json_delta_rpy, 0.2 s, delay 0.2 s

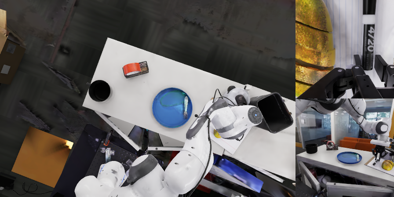R 609 -398 28, -9 2 -100, 17 98 0, 26. Camera 487 -8 1003, 4 2 -100, 44 -90 0

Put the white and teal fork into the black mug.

{"arm": {"position": {"x": -1.3, "y": 23.1, "z": 16.7}, "rotation": {"roll": -0.3, "pitch": -0.3, "yaw": 5.6}, "grip": 0.30}}
